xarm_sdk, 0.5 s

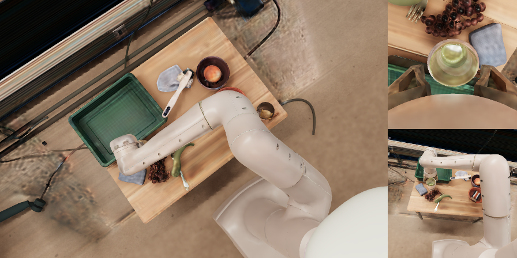R 565 251 123, 0 0 -100, -28 96 0, 110. Camera 398 120 1348, 9 -8 -99, -63 -78 1
arm.set_servo_cartesian([565.1, 250.8, 123.4, 179.9, 0.2, -163.8])
arm.set_gripper_position(577)

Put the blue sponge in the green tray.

arm.set_servo_cartesian([564.5, 261.6, 146.9, 180.0, 0.1, -163.5])
arm.set_gripper_position(584)
